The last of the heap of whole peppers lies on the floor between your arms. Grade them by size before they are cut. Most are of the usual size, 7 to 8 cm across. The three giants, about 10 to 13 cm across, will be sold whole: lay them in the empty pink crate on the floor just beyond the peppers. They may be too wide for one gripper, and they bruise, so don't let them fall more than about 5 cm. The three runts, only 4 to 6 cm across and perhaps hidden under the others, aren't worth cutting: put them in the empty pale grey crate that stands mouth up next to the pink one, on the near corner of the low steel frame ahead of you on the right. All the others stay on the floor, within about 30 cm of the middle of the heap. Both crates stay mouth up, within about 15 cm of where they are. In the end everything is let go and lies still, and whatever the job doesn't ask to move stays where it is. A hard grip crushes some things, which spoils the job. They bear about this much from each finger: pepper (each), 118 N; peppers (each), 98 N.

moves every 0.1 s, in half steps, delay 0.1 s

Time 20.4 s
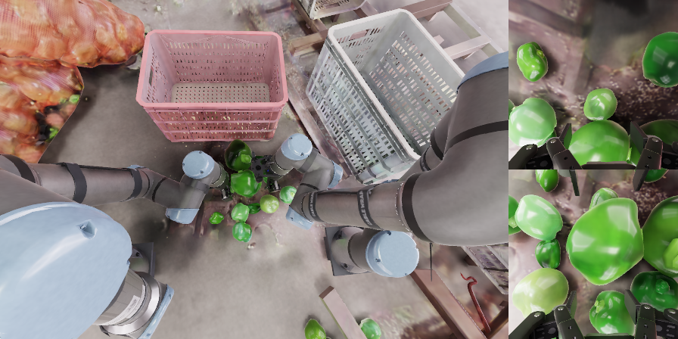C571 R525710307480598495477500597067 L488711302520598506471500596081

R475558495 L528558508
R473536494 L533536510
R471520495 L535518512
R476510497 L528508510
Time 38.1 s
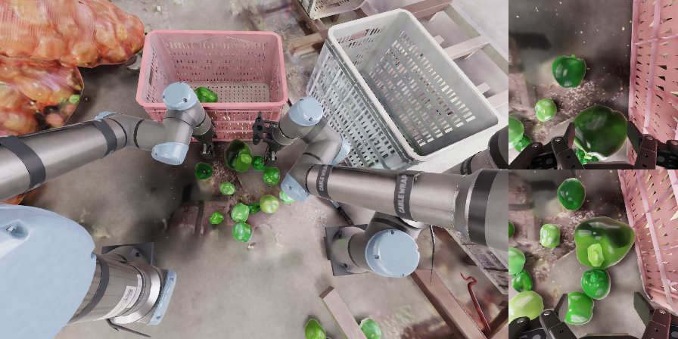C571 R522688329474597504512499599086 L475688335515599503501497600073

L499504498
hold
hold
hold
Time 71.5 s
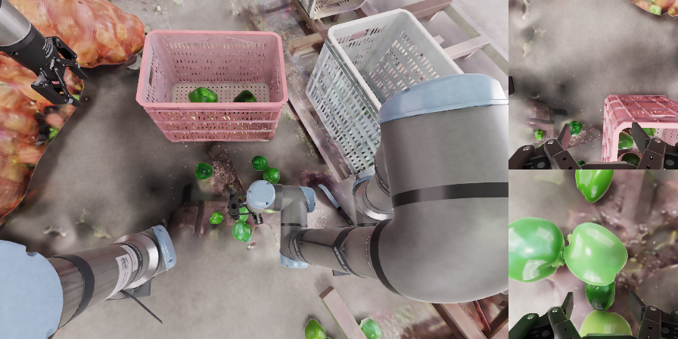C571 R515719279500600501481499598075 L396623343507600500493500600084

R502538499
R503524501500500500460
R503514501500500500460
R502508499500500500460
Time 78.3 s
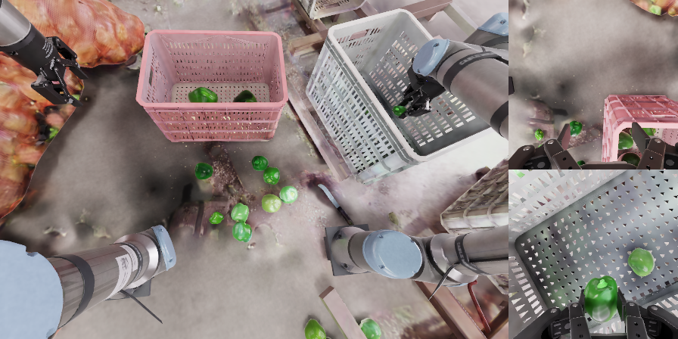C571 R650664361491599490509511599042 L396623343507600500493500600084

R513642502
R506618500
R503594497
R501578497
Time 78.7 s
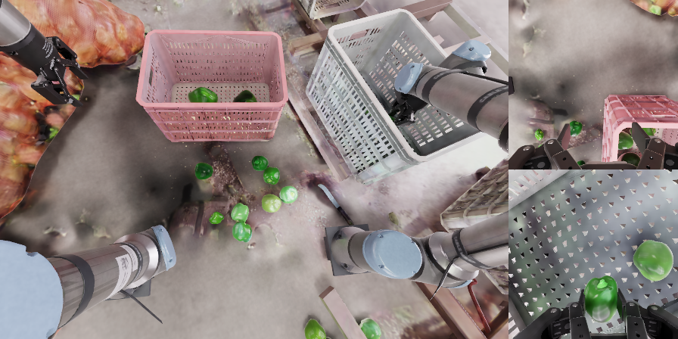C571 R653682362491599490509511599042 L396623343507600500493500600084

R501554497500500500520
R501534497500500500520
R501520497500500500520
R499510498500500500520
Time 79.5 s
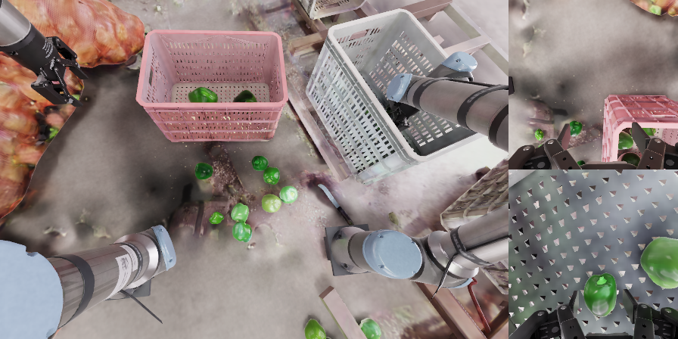C571 R653689362491599490509511599062 L396623343507600500493500600084

hold
hold
hold
hold
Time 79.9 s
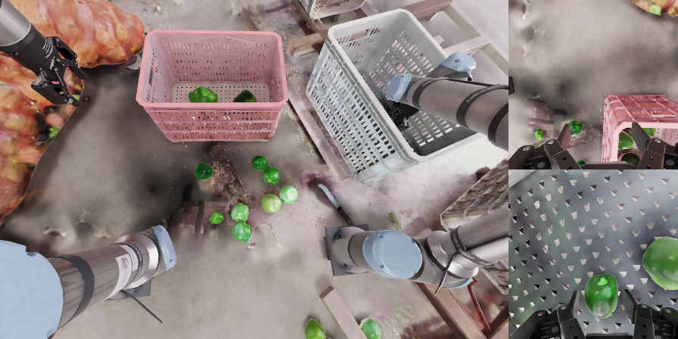C571 R653690362491599489509511599062 L396623343507600500493500600084

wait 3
R499462498
R499424498
R484370490
R470326484
R437302468502498499500
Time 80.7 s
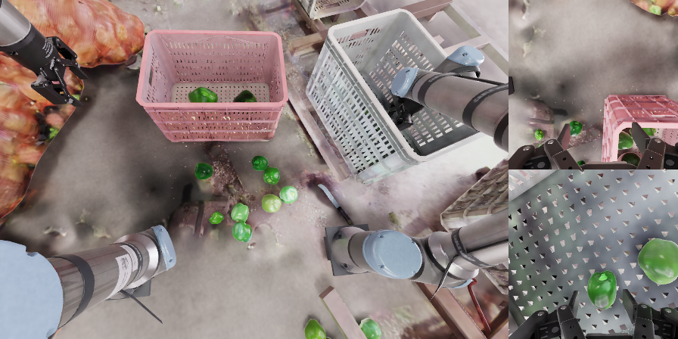C571 R652682361491599489509512599062 L396623343507600500493500600084

R409290453
R389286441504498499500
R375286433
R368286429503496497500
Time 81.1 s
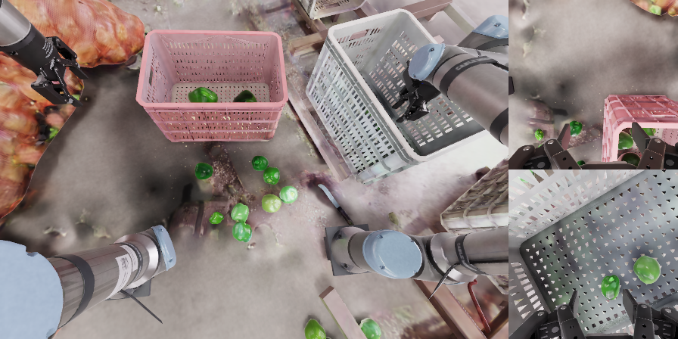C571 R643658357491599490509511599062 L396623343507600500493500600084

R365288426
R354298419503496497512
R344308414503496497512
R326336405504496499512
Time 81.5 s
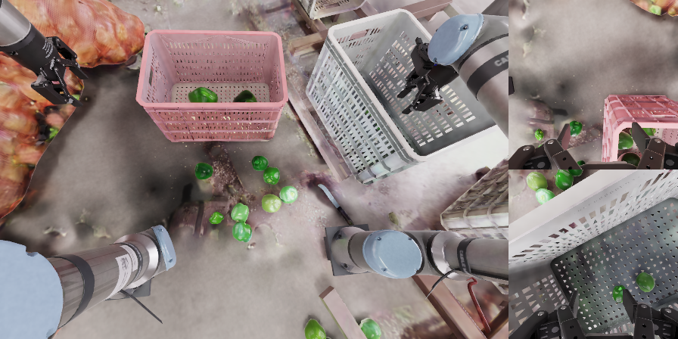C571 R624629347493599491507510599062 L396623343507600500493500600084

R311360397506496498512
R296406389506496498505
R288444381505496496500
R282494379503496497500
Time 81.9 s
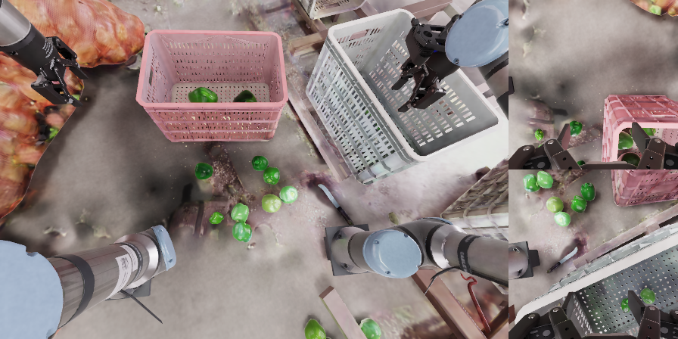C571 R601614336494600493505507600074 L396623343507600500493500600084

R284532378503496497500
R289568381503496497500
R293594386503496497500
R298616388503496497500
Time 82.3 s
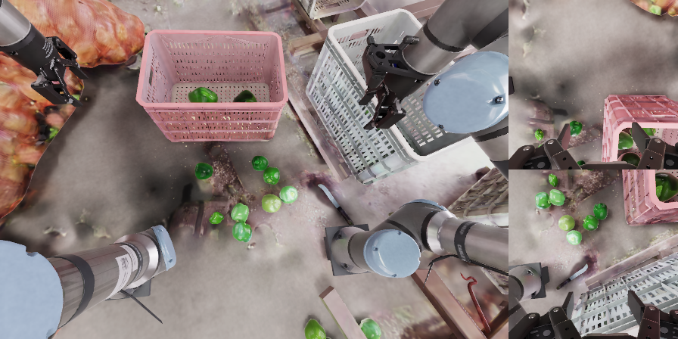C571 R578617323495600494504506600074 L396623343507600500493500600084

R303630391503496497500
R306638392506496498500
R308642392506496498500
R310644393506496498500
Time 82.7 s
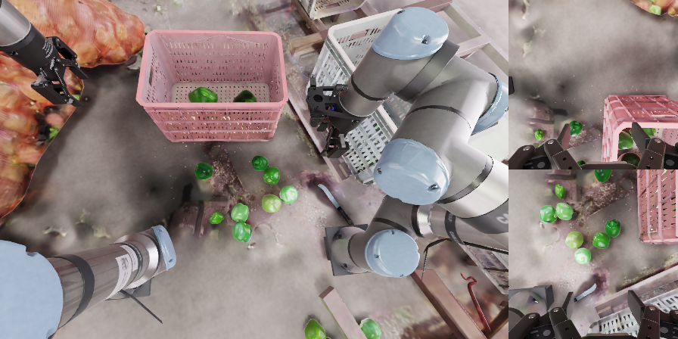C571 R554631311496600495502505600074 L396623343507600500493500600084

R310644393503496497500
R310646393503496497500
R310646393503496497500
R310646393503496497500
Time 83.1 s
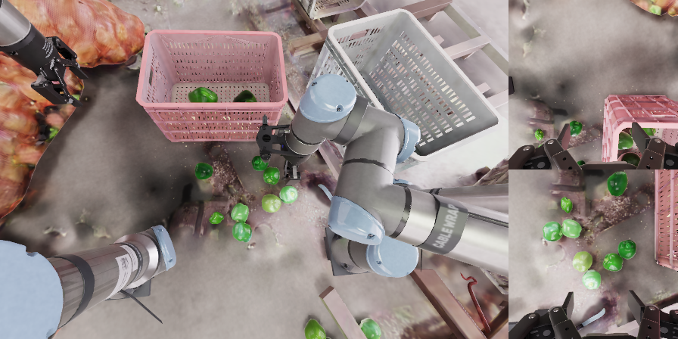C571 R530648298497600497501503600074 L396623343507600500493500600084

R310648393503496497500
R311650395503496497500
R313652394504496499500
R318654399504496499500
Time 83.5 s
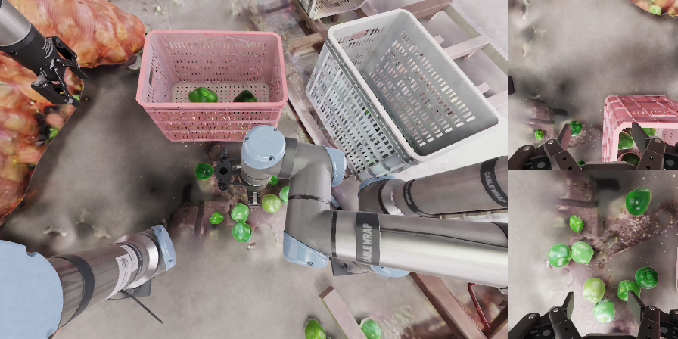C571 R507666286499600498499502600074 L396623343507600500493500600084

R321654402504496499500
R349648416
R375642431
R411612451502498499500
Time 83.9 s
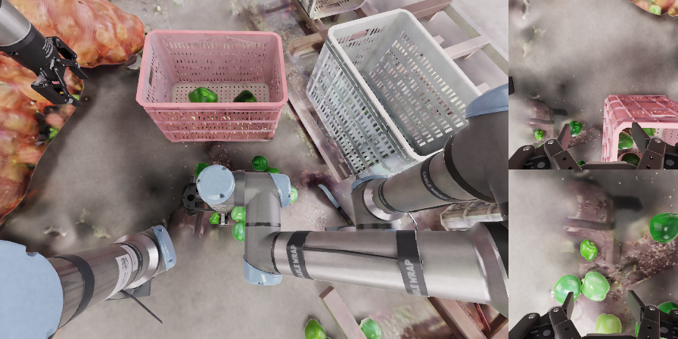C571 R486683275500600499497501600074 L396623343507600500493500600084

R439584467
R464552480
R479530488
R489516493
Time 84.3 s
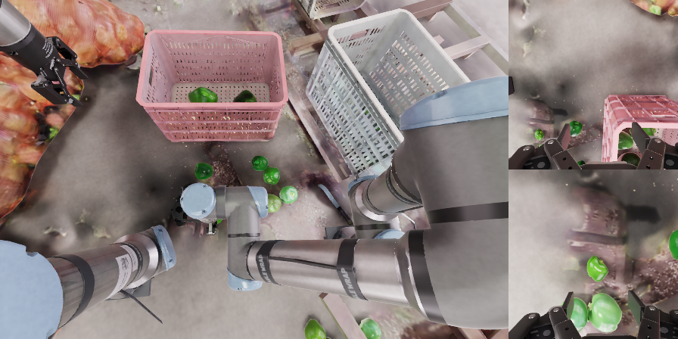C571 R478695270500600500497500600074 L396623343507600500493500600084

R495508497
R497504499
hold
hold
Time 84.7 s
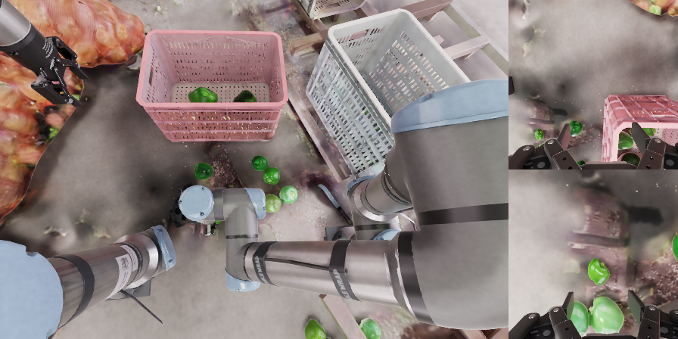C571 R477696269500600500496500600074 L396623343507600500493500600084

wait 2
R500530500500496500500
R497562499500492500500
R497592499499490498500
R499612498499488498500
R502612499499492498500
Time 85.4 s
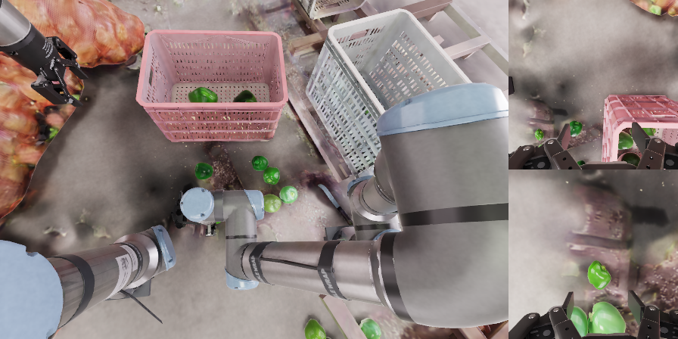C571 R476704269500600500494500600074 L396623343507600500493500600084

R502606499499494498500
R504594499
R504582499
R504572499
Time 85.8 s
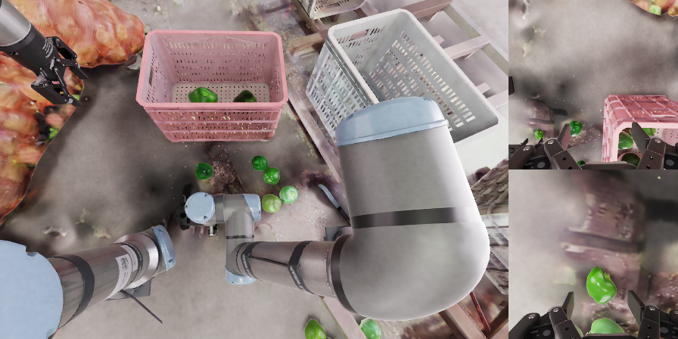C571 R476715269500600500491500600074 L396623343507600500493500600084

R504564499
R502550499
R502538499
R502526499500500500460
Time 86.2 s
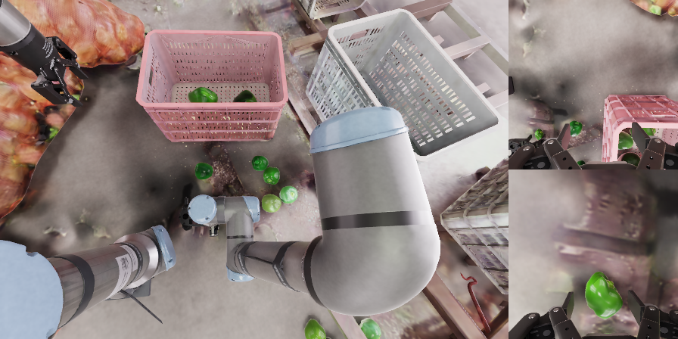C571 R476722269500600500491500600074 L396623343507600500493500600084

R502516499500500500460
R502508499500500500460
R502504499
R502502499500500500460
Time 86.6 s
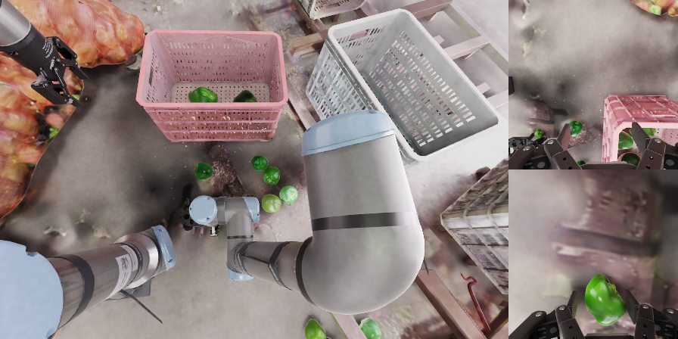C571 R476725269500600500491500600058 L396623343507600500493500600084

R504502499500500500460
R505496503500500500460
R504496501499500498460
R504496501499500498460
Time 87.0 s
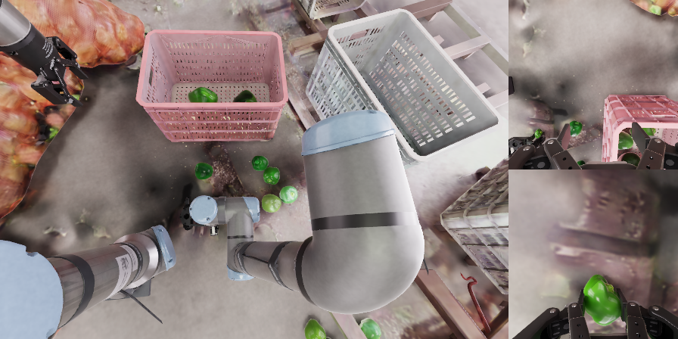C571 R476725270500600501491499600044 L396623343507600500493500600084

R504498501
R503498501
hold
hold
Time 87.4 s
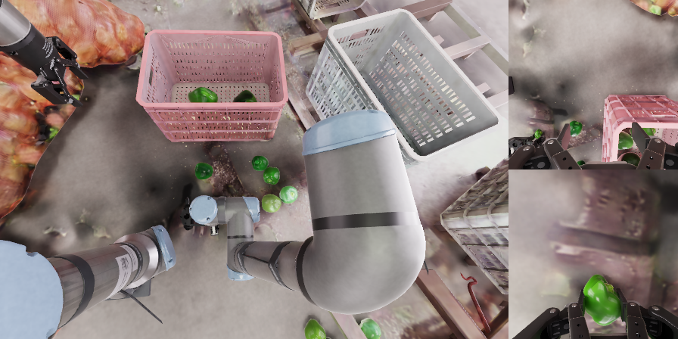C571 R476725270500600501491499600044 L396623343507600500493500600084

R501496502
R501494502
R500490500
R497486499
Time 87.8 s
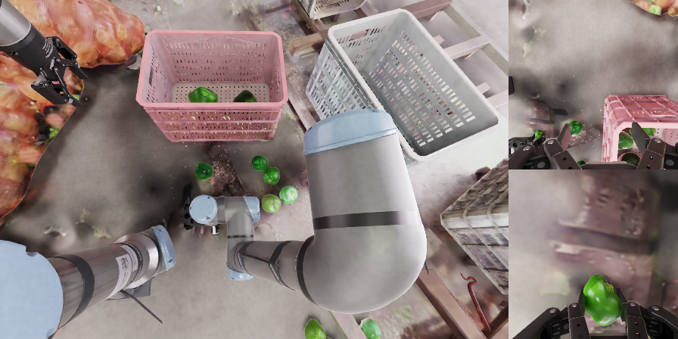C571 R477724270501600501491500600044 L396623343507600500493500600084

R499454498
R499424498
R499392498
R499370498
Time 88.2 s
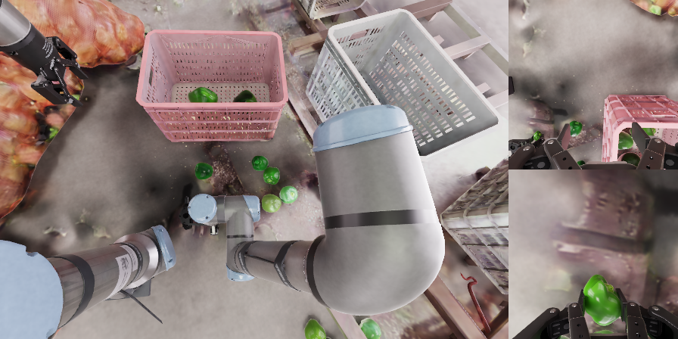C571 R476720270501600501491500600044 L396623343507600500493500600084

R499380498
R499396498
R500426500
R499450498
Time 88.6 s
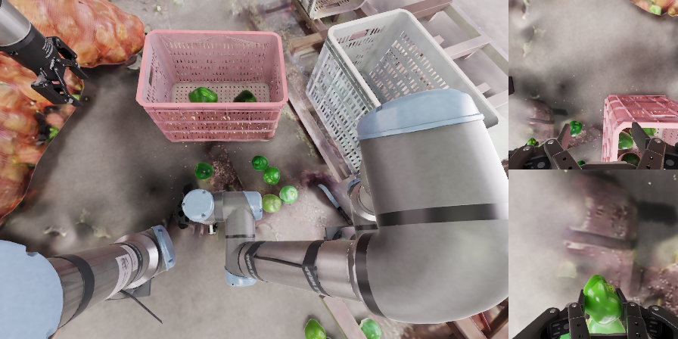C571 R476705270501600501491500600044 L396623343507600500493500600084

R497470499
R497484499
R497492499
R497496499
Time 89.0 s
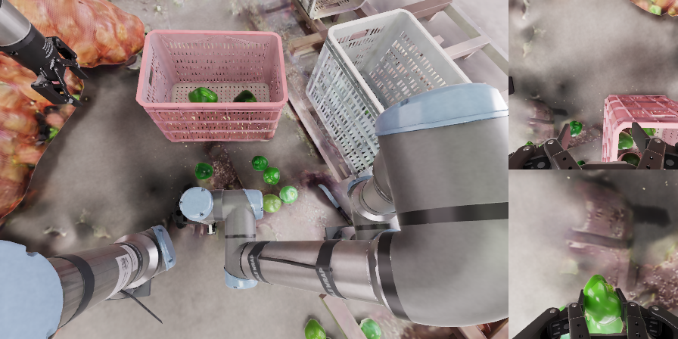C571 R477701270501600501491500600044 L396623343507600500493500600084

hold
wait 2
R524468509498502501490
R548438518496506501490
R591396536494512500490
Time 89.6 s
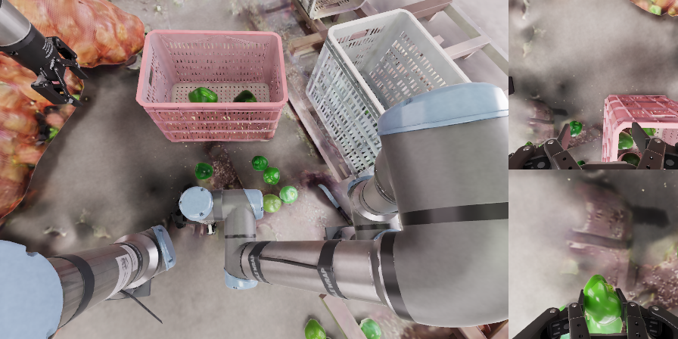C571 R477699270501600500492500600044 L396623343507600500493500600084

R627366549494516500490
R653344558491520499490
R669332563491522499490
R679328566491524499490
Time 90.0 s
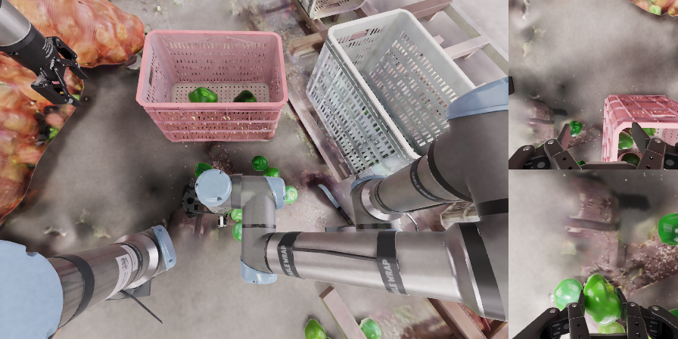C571 R489684275500600498497502600044 L396623343507600500493500600084

R683326567491526497490
R686326568491526497490
R686326568489526497490
R686326568489526499490
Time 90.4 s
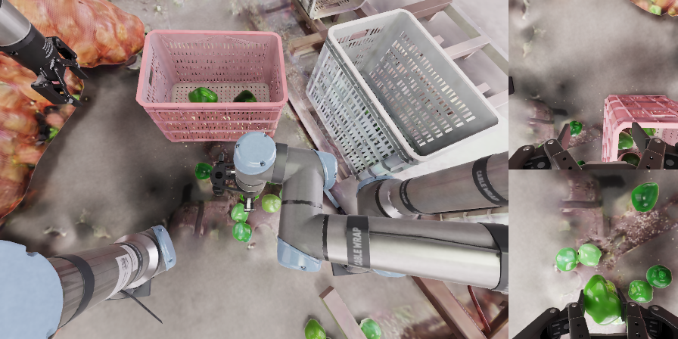C571 R511663284501600494508506599044 L396623343507600500493500600084

R683324567489526499490
R685324567489526499490
R685324567489526499490
R685322567489526499490
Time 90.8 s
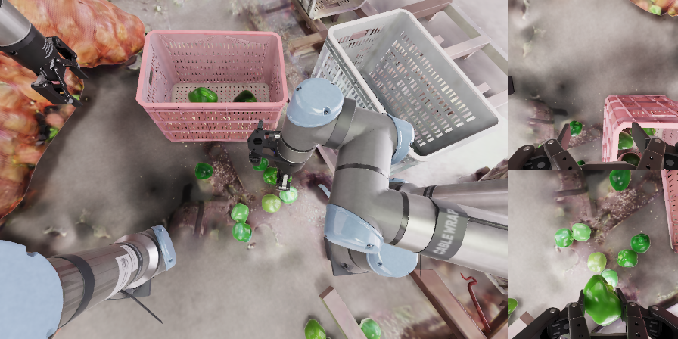C571 R532642292500599489519511598044 L396623343507600500493500600084

R685322567489526499490
R687326566489524499490
R690330567489524499490
R699346570489524499490
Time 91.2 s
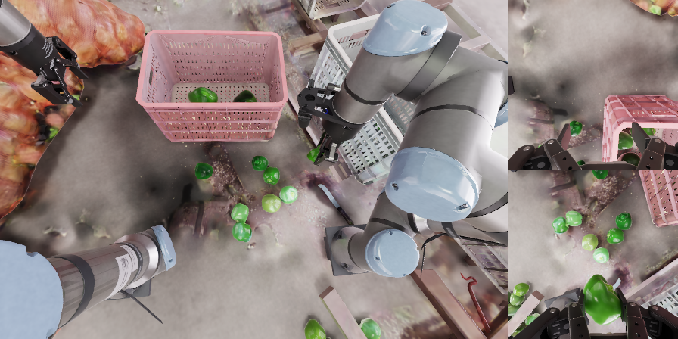C571 R554621301499599485529515595044 L396623343507600500493500600084

R709360574491524499490
R721398580491524497490
R731430583491524497490
R733482585491520499490
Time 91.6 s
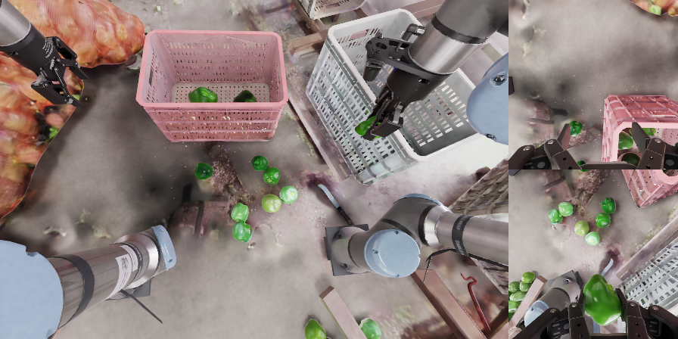C571 R578603310498598481538518591044 L396623343507600500493500600084

R733524585491518499490
R721572580494514500490
R710608578496510499490
R691640571497506499490
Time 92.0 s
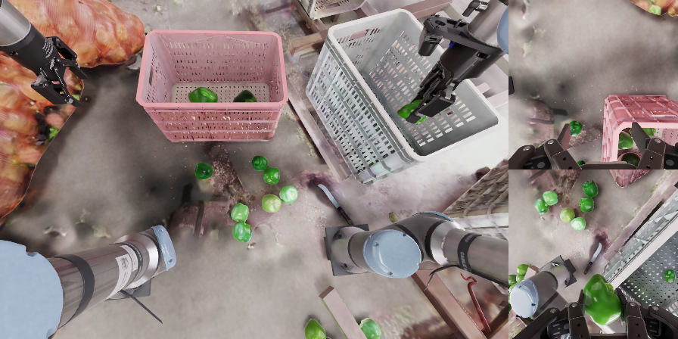C571 R606604321497598478545521587044 L396623343507600500493500600084

R678664565
R666678560
R656688555
R651692552
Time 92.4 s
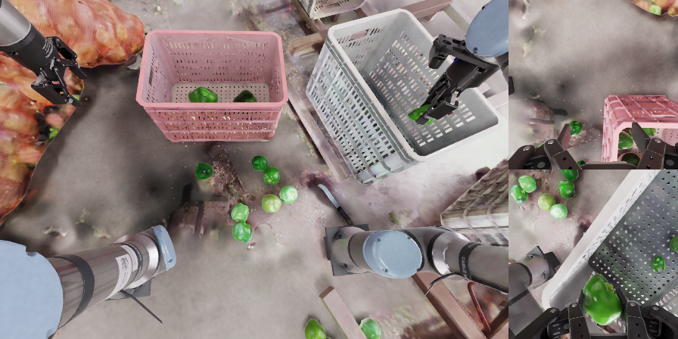C571 R627622329497597478547521586044 L396623343507600500493500600084

R647694552
R644692550
R642692549
R625694544
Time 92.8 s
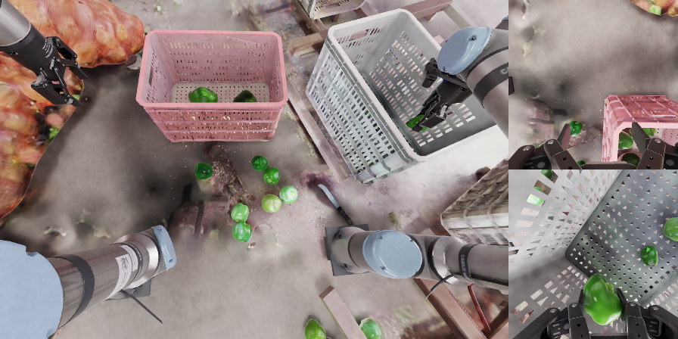C571 R645644336497597478547521586044 L396623343507600500493500600084

R610698536
R577688524
R550678513
R528650503
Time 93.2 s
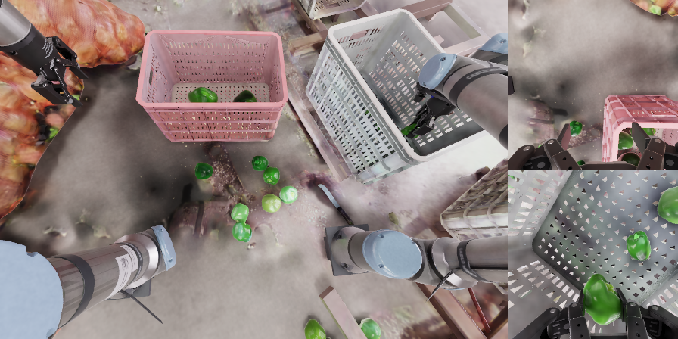C571 R658667342497597478547521586043 L396623343507600500493500600084

R515624500
R508598498
R503582497
R503556495498500501520
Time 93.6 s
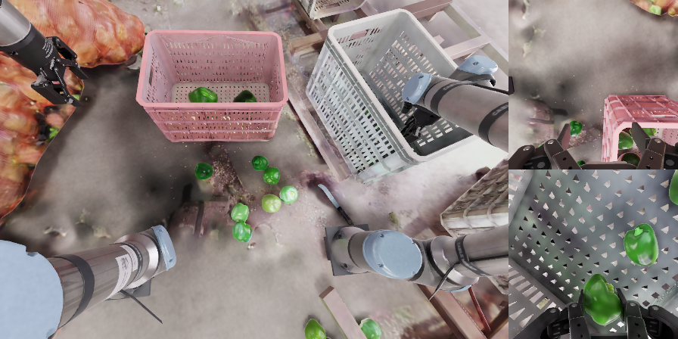C571 R660682342497597478547521586043 L396623343507600500493500600084

R501536496498500501520
R501522496498500501520
R501512496498500501520
R501508497500500500520
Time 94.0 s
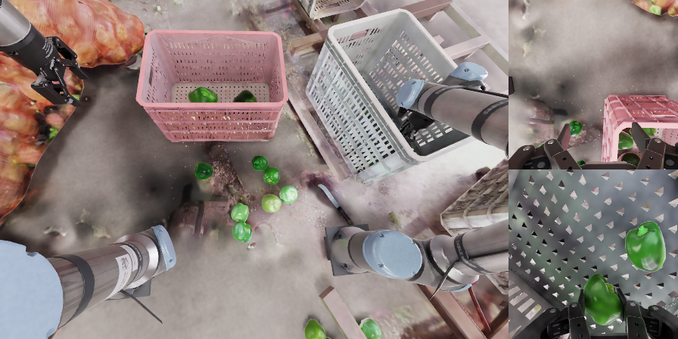C571 R660687342497597477547522585058 L396623343507600500493500600084

R501506497500500500506
R501504497
hold
hold
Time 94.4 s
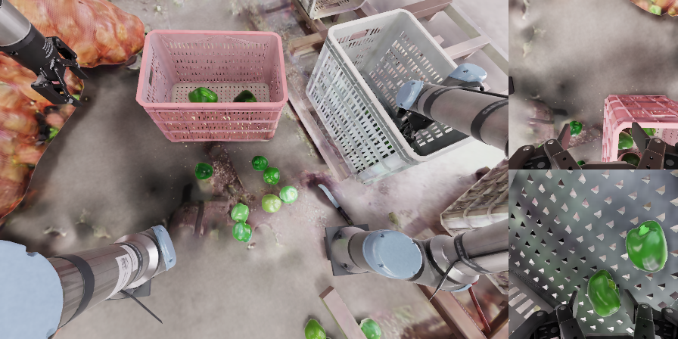C571 R661688342497597477547522585063 L396623343507600500493500600084

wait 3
R500460500
R500418500
R500368500
R499328503
R501302502
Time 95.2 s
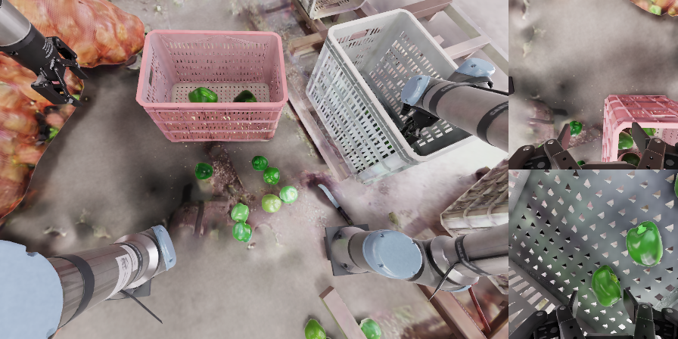C571 R661681341496597477547522585064 L396623343507600500493500600084

R500286500
R500276500
R499272498
R499268498
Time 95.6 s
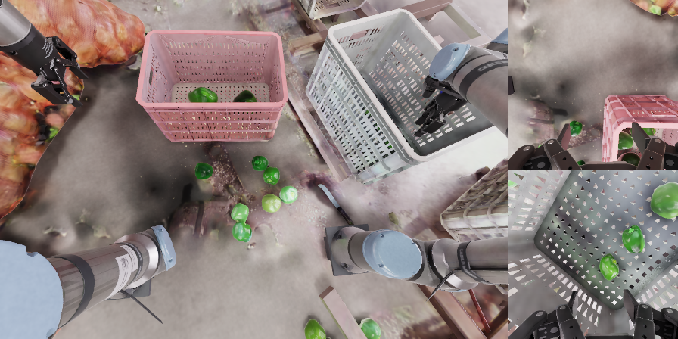C571 R661657342496597477547522585064 L396623343507600500493500600084

R499264498
R499272498
R499278496
R499324496
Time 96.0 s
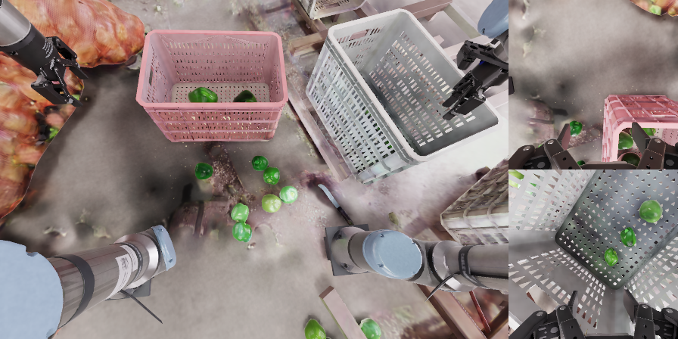C571 R661629342496597477547522585064 L396623343507600500493500600084

R499366496
R499414496
R499450498
R499472498
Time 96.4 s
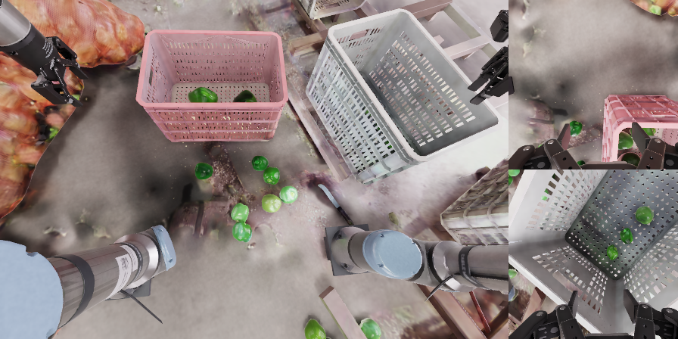C571 R661612342496597477547522585064 L396623343507600500493500600084

R500486500
R500492500
R500494500
R500496500
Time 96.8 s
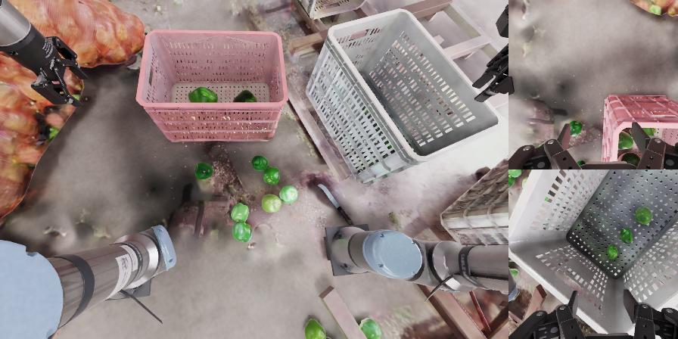C571 R661610342497597477547522585064 L396623343507600500493500600084

hold
hold
hold
hold
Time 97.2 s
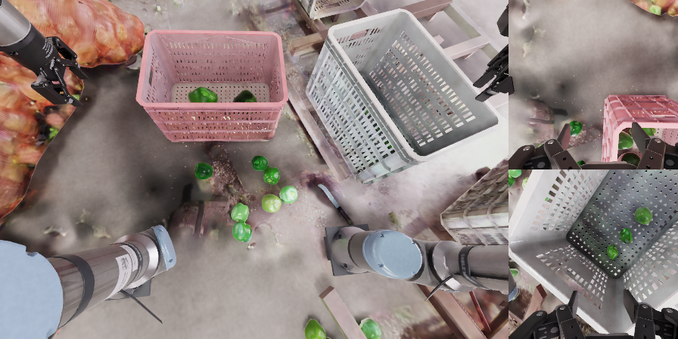C571 R661609342497597477547522585064 L396623343507600500493500600084

hold
hold
hold
hold
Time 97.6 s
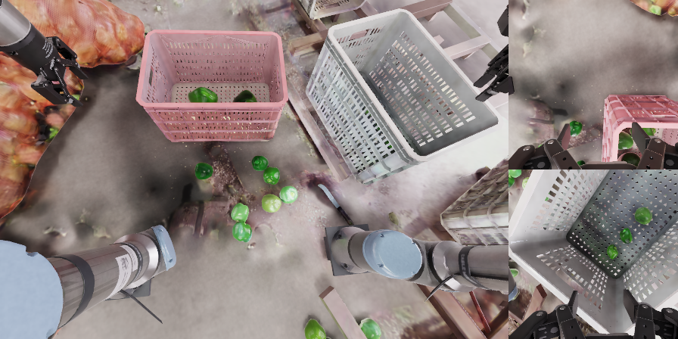C571 R661609342497597477547522585064 L396623343507600500493500600084

hold
hold
hold
hold
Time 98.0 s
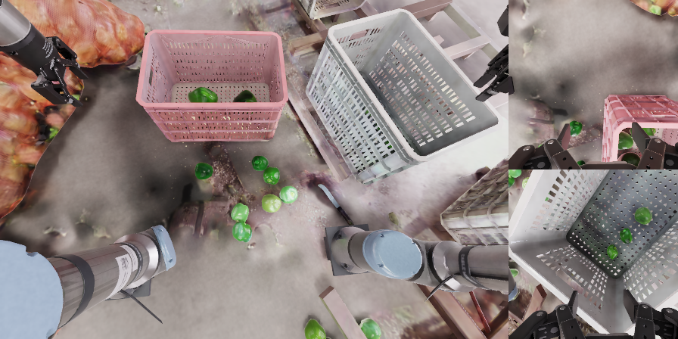C571 R661609342497597477547522585064 L396623343507600500493500600084

hold
hold
hold
hold
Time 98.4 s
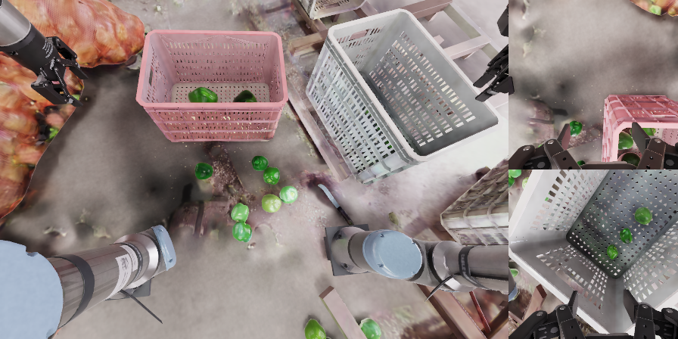C571 R661609342497597477547522585064 L396623343507600500493500600084

done
